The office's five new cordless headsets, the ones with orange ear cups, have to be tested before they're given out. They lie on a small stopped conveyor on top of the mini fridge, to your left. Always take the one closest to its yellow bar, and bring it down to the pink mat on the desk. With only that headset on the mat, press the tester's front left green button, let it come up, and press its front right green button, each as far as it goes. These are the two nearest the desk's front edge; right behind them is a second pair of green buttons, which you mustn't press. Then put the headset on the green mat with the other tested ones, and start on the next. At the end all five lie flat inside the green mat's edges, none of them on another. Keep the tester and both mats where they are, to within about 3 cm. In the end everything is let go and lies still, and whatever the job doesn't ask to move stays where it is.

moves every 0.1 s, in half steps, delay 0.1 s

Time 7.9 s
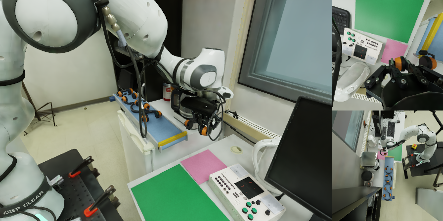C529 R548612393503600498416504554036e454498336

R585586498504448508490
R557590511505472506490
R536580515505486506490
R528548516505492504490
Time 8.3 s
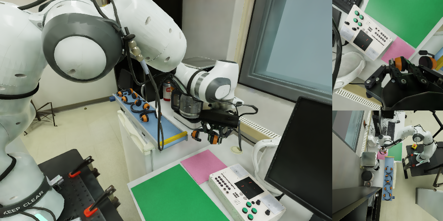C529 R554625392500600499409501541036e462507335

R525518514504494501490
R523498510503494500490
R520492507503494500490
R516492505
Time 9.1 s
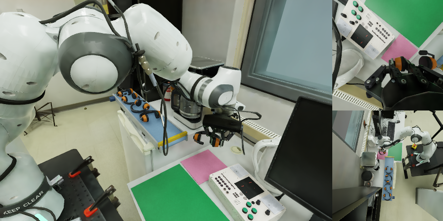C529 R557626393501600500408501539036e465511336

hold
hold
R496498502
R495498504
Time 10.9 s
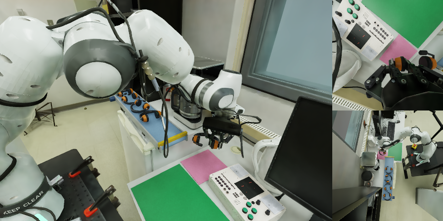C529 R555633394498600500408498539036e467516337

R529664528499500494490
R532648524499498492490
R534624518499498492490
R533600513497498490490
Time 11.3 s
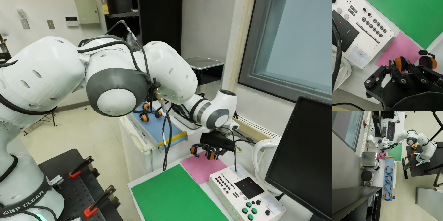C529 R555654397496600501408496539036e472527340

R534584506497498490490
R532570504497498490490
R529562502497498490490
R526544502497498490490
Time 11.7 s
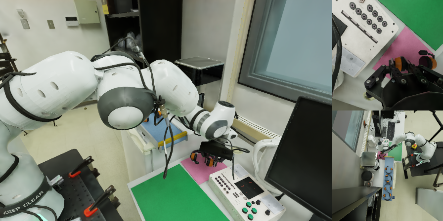C529 R556665398496600502408495540036e474536343

R524528501496496489490
R524516501496496489490
R523510500496496489490
R520508500496496492524
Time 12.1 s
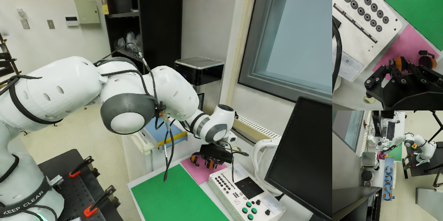C529 R557667398497600502408496539036e474539343

R518510499496496492524
R514502498498498493524
R508496499498500496517
R504466498500500497508
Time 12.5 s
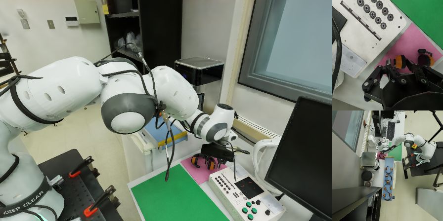C529 R559666398499600501407499538060e474538344

R500436497
R498392483498504499500
R492356471497506500500
R486378416498530506500
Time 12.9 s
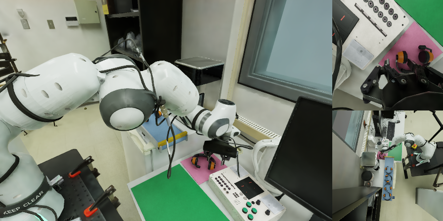C529 R564654398504600501408504539060e473532342

R480414366498552509500
R477460326500570510500
R478492306501578511500
R480504310504582508460
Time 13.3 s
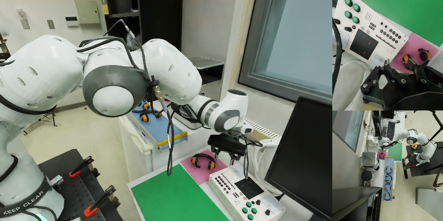C529 R567646378503600498421503561060e471524336

R484504321504582505460
R484502341505578504460
R483498358505572504460
R481500397505552504463
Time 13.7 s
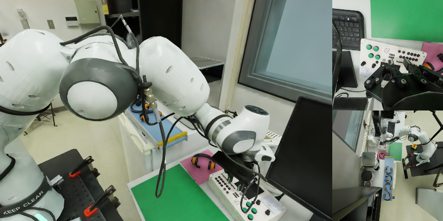C529 R568649351501600498449502586023e471521328

R490500414504534501473
R500500500500500500500
R500500500500500500510
R503496510500498500518
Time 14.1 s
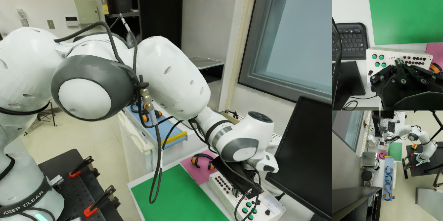C529 R568649349501600498451502587002e471520327

R501498506500498500515
R498500499500500500506
R496504495
R496504495
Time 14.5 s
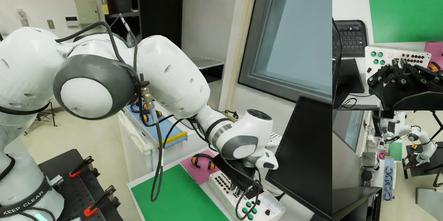C529 R568648351501600498450503587018e471520327

R496504495
R482500484502510501483
R469496471503518502483
R471494460506522502486
R473490454506524502495
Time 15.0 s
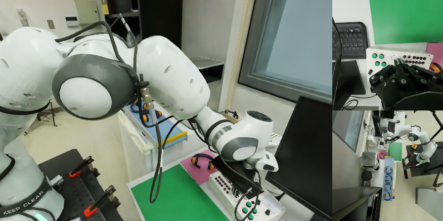C529 R567650347501600497454503589000e470520326

R486488459506518502500
R493490470506514502500
R493492490506508502500
R490492503506506502500
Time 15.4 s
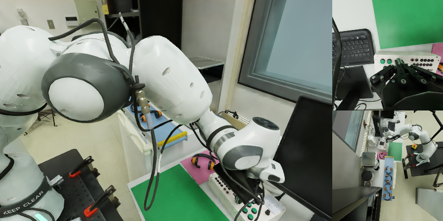C529 R568649340501600498459502591000e470519324

R490492510506504502500
R490492513506504502500
R490492513506504502500
R490492513506504502500
R491492511
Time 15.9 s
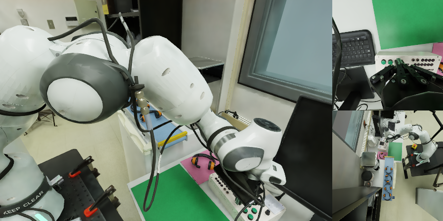C529 R568649341501600499460501592000e470519323

R491492508
R491494505
R490496500
R491498498
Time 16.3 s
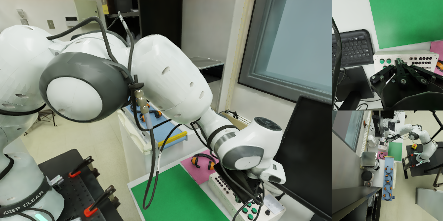C529 R568648342501600500461500592000e470519323

R492500497
R497500498
hold
hold
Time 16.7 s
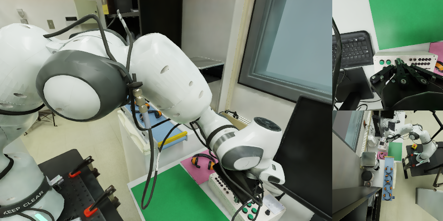C529 R567648341500600500460500592000e470518323

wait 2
R506504492
R514506485
R522510474
R533512467
R537518468
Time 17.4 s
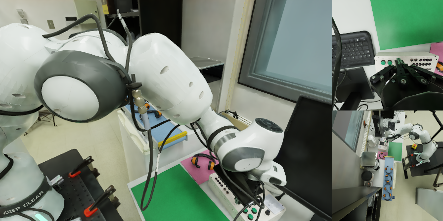C529 R567648339500600500460500592000e470518322

R539526472
R533534483
R526540492
R522540497
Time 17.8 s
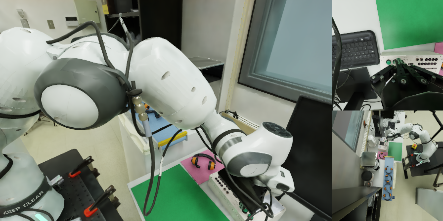C529 R570650336500600501460499592000e471521320

R521538499
R521532499
R521530499
R520528497
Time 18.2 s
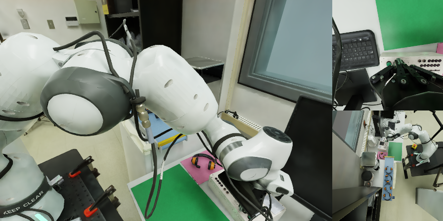C529 R570652336499600501460498592000e472523320

R518528499
R518530499
R517532498
R516538499
R514544498
R514544498
R514544498
R514544498
R514544498
R514544498
R514544498
R514544498
R514544498
R506520499
R498494499
R508490499
R518484499
R521486499
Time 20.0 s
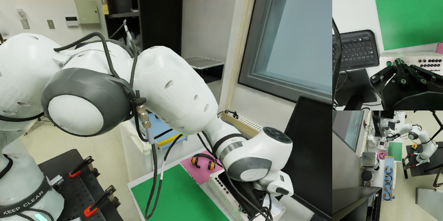C529 R570652336499600501460499592000e472523320

R521494499
R517500498
R513504500
R513506500
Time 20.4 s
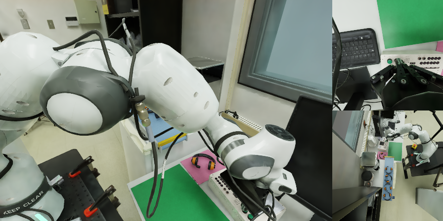C529 R571650335500600501460499592000e472522320

R513506500
R512506501
R512506501
R510508500
R510510500
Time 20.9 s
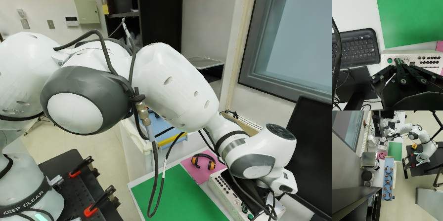C529 R572649336500600501460499592000e472523321

R508510499
R506508499
R504504498
hold
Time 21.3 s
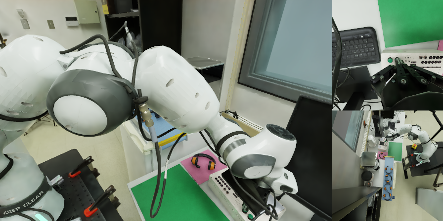C529 R573651336500600500460500592000e472524322

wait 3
R497498500
R497498500
R497498500
R497498500
R497498500
R497498500
R497498500
R497498500
R497498500
R497498500
R497508500
R497516500
R497520500
R497524500
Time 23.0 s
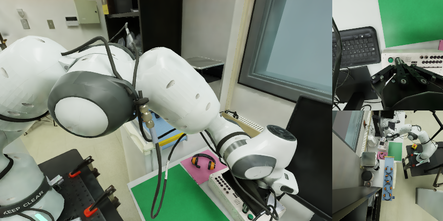C529 R573651336500600500460500592000e473525322

R500524500
R503524500
R506524499
R504526498
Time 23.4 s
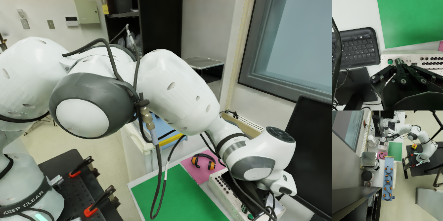C529 R572653336499600500460499592000e473525322

R503530500
R503534500
R501540498
R498546499
R498550499
R496556499
R496554499
R496552499
R496550499
R496550499
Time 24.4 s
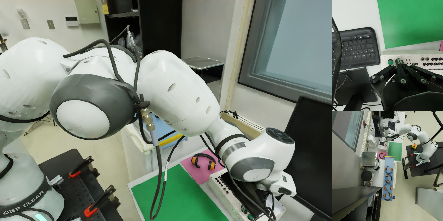C529 R572653336499600500460499592000e473525322

R496550499
R496550499
R496550499
R496550499
R496554499
R496558499
R494562498
R493566500
R493568500
R493570500
R493570500
R493570500
R493570500
R493570500
R493570500
R493570500
R493570500
R493570500
R496520499
R498468499
R499466494
R503466490
R507482478
R510496467
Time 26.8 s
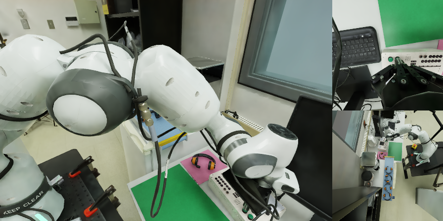C529 R573649335500600501461499592000e472524321

R515508464
R520516465
R518524476
R517534488
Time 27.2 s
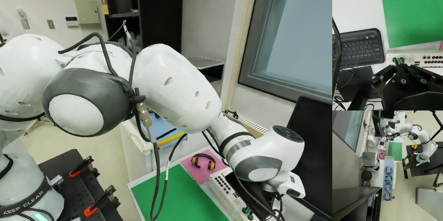C529 R574650330499600500460500592000e472524320

R514536495
R514534498
R517528498
R517524498
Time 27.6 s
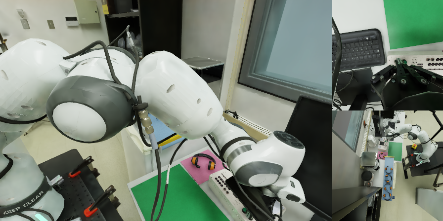C529 R574653330498600500460499592000e473526320

R517522498
R517526498
R514530498
R514534498
R511540499
R510546497
R510550497
R507556498
R507558498
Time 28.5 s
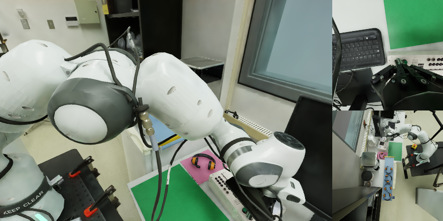C529 R574653330498600500460499592000e473527320

R504560498
R505558496
R505558496
R505558496
R505558496
R505558496
R504558498
R505558496
R505558496
R504518498
R504478498
R498458499500496497500
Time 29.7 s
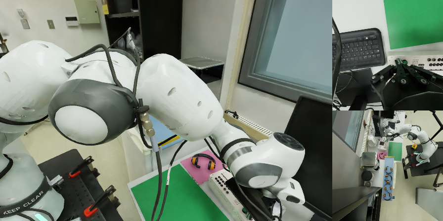C529 R574652330499600500460499592000e473526320

R490442500500494497500
R454450533498490499500
R423462564500488500500
R401480606500484500540
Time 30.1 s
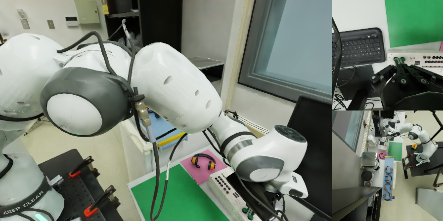C529 R570646335499600501456499590002e470520322

R393492632498482499540
R414498648498464496540
R436500655498450496538
R467498654499436494528
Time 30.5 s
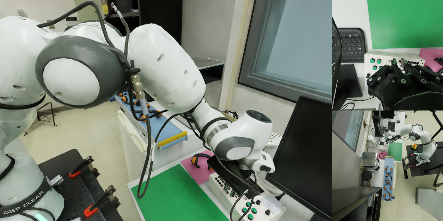C529 R559646355497600501444497583031e467514328

R492500651498428493520
R508504647498424493510
R521510650498422493500
R527532639498436496500
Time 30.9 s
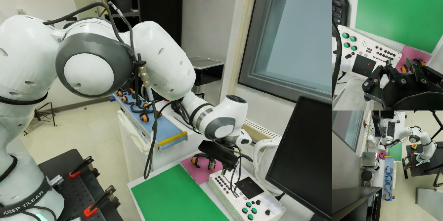C529 R555645379498600501418498557050e467515337

R531554630498452496500
R534564594498472496500
R533566566496484495500
R533550533496492495500
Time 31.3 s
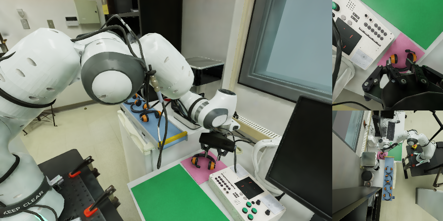C529 R555651398498600502408498540050e469523344

R531532512496496495500
R530516500495496496500
R525508497495496496500
R522506497495496496500
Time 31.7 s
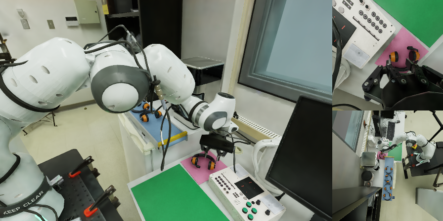C529 R557653399498600501408497540050e471527345

R520508497496498495500
R514510501
R509508502
R505506504
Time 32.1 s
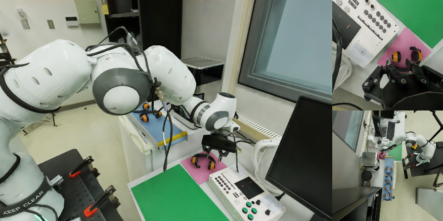C529 R559654398499600500407499538050e471529346

R503502502
hold
hold
hold
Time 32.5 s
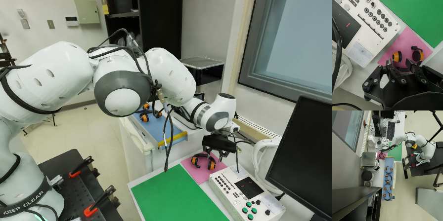C529 R559655398500600500408500538050e471530346

hold
hold
hold
hold
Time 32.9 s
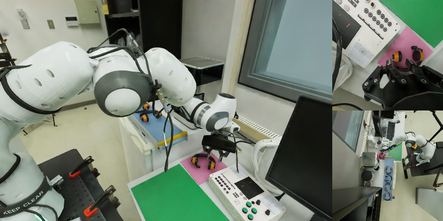C529 R559655399500600500408500539050e471530346

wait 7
R496498499
R496512499
R494524501
R494540501
R499556502
R502566501
R506570499
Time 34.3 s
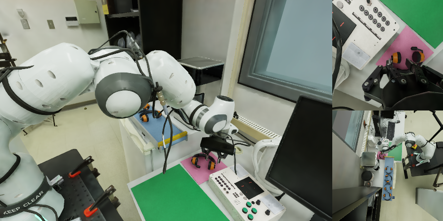C529 R557661399499600501408499539050e472532346

R512560501
R516550502
R520532503
R520520503
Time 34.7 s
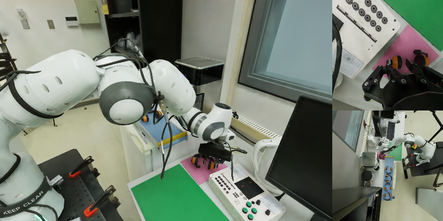C529 R556667398499600501408499539050e473536347

R519512502
R517510501
R517510501
R512510501
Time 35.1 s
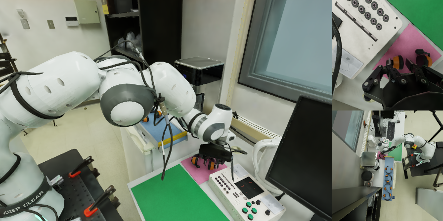C529 R558667399500600500408500539050e473538347

R509508502498498499460
R504506501499498502460
R501500498499498502460
R500496497499500502463
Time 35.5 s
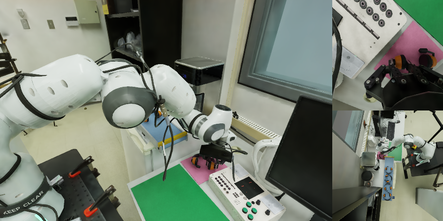C529 R559668399501600500408501539036e473539348

R497488498499500502465
R495482496500498503465
R494450495500498503465
R491420495
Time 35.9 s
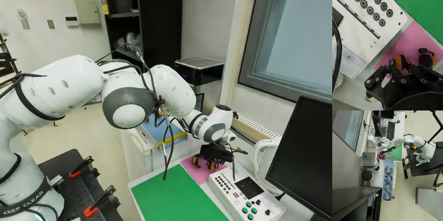C529 R560667399501600500408501539036e473537348

R480372487
R467334480
R425348440501518506490
R388376403502536507490
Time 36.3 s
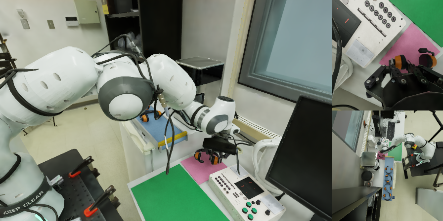C529 R562653398503600499408503539036e470529346

R353424366502554507490
R336458349504562505490
R332476341503568502490
R331480342503570502490
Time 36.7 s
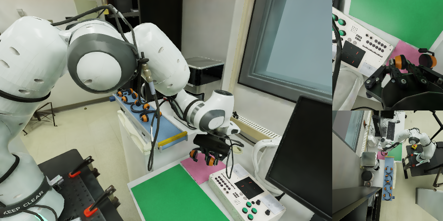C529 R545647377500600498424502565036e463509338

R349480338504570501490
R369478333504570501490
R415484328504572498490
R455490326504572498490
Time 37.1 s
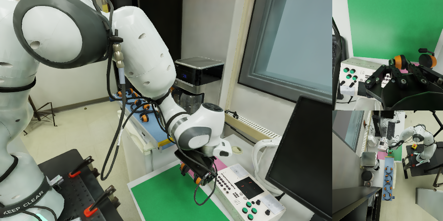C529 R533649352499600498450502587036e458501331

R497498334505572496490
R527508344505572496490
R539520364505556496490
R549534381504542498490
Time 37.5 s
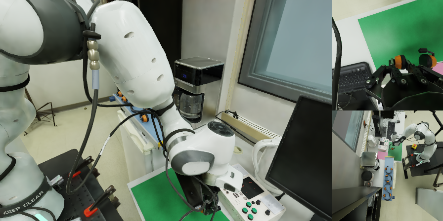C529 R536649329500600497477502597036e458500325

R542538416506526499490
R534538443506516499490
R517524475507508500490
R506510495507504500490
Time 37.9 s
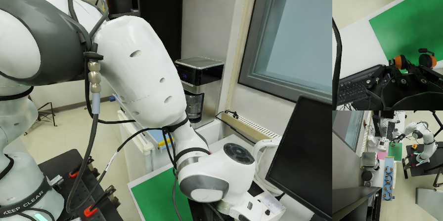C529 R542655316500600497487503599036e462505320

R498500506507502500490
R494494508507502500490
R491492508507502500490
R488492509506502502490
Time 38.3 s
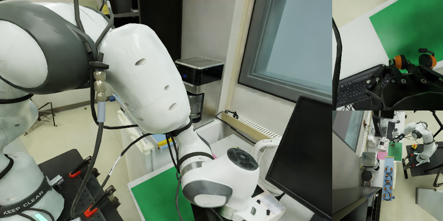C529 R543656316500600498487502599036e463507319

R490492507
R489492504
R489492501
R491492498
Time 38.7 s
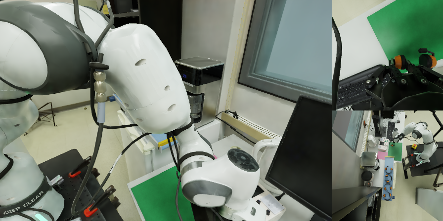C529 R543656317500600500488500599036e463507319

R491492498
R493492500
R493494502
R496496502
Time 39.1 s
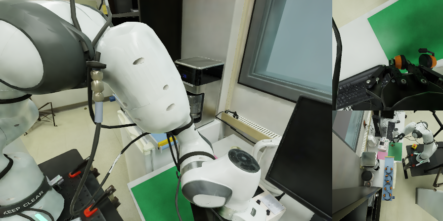C529 R542655317499600500488500599036e463506319

hold
hold
hold
hold
